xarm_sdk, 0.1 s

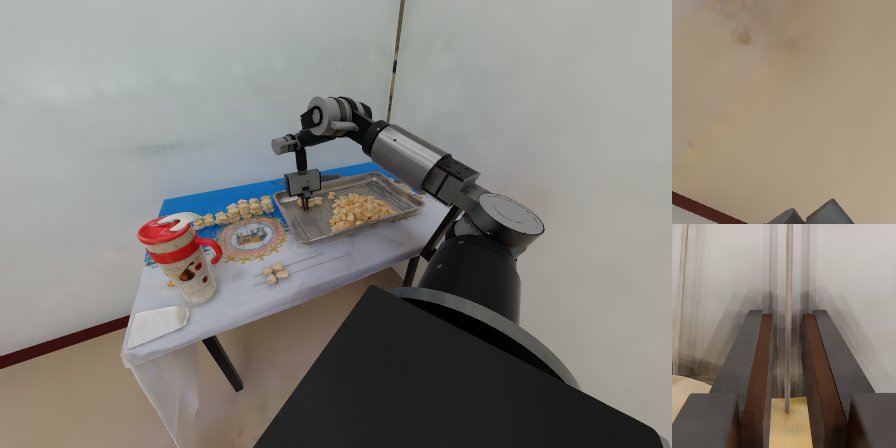R 718 -687 15, 0 0 -100, 48 88 0, 8. L 415 539 304, -2 -1 -100, -100 0 2, 74. Base. Head -55 36. Camera 105 -46 556, 46 -67 -59, -82 -57 0
right.set_servo_cartesian([717.8, -687.1, 15.3, 180.0, 0.2, 151.0])
right.set_gripper_position(95)
left.set_servo_cartesian([415.4, 538.8, 303.7, 178.8, -0.8, -89.8])
left.set_gripper_position(850)
base.move(0.0, 0.0, 0.0)
head.move(-55.0, 35.5)

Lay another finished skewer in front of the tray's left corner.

right.set_servo_cartesian([717.8, -687.0, 13.4, 180.0, 0.2, 151.0])
right.set_gripper_position(85)
left.set_servo_cartesian([415.3, 538.9, 303.8, 178.8, -0.8, -89.8])
base.move(-0.1, 0.0, 0.0)
head.move(-54.9, 35.5)
